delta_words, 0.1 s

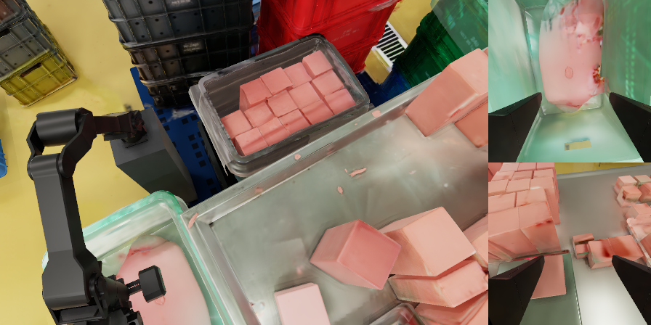R 337 489 -329, 71 64 28, 35 2 -94, 86. L -259 747 -58, 1 99 -16, -92 -5 -39, 86. Camera 759, -1 94 33, 100 1 0

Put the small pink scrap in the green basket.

done
